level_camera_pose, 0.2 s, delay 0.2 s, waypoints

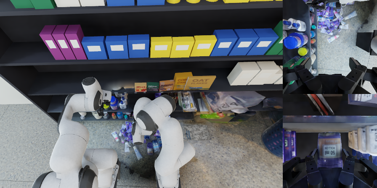R -36 1174 620, -3 22 97, -100 -1 -2, 52. L -275 931 497, 2 100 2, 4 2 -100, 85. Camera 1250, 0 83 56, 100 0 0
R491794405497522597400499498052 L431733374502600502504502400085

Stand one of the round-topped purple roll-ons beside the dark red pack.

R490796410497524597400498497012
